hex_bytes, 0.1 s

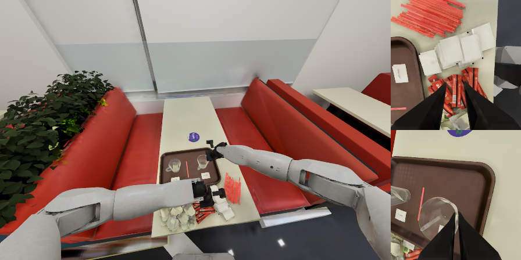R 90 766 504, -34 89 31, 91 23 35, 6. L 76 778 231, 30 95 7, 7 5 -100, 36. Base. Camera 847, 0 70 72, 100 0 0

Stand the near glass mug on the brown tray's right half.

8137FC7F6800800800FFF7FD8008108008008009A2800800800
